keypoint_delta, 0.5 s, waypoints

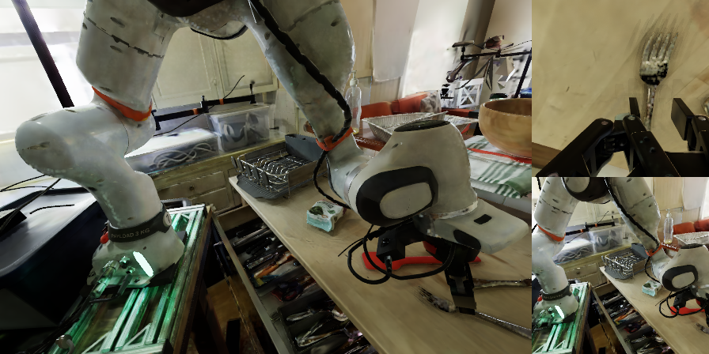R 325 413 255, 30 94 -18, 51 0 86, 33. Camera 451, -5 43 90, 99 11 0

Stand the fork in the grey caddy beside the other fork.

R512530493500501505496501497
